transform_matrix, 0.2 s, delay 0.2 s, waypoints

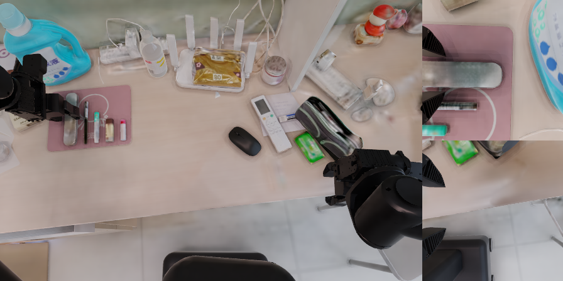R 286 -290 111, 0 0 -100, -100 5 0, 54. L 518 473 30, 17 2 -99, 12 -99 0, 47. Camera 167 11 849, 32 1 -95, 1 -100 -1
right matrix: -0.051 -0.999 0.000 0.286 -0.999 0.051 0.004 -0.290 -0.004 0.001 -1.000 0.111; gripper: 0.054
left matrix: 0.978 0.123 0.167 0.518 0.121 -0.992 0.022 0.473 0.169 -0.002 -0.986 0.030; gripper: 0.047

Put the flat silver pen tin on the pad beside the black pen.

right matrix: -0.050 -0.999 -0.001 0.286 -0.999 0.050 0.004 -0.290 -0.004 0.002 -1.000 0.111; gripper: 0.053
left matrix: 0.977 0.123 0.173 0.520 0.121 -0.992 0.021 0.473 0.174 0.000 -0.985 0.056; gripper: 0.094
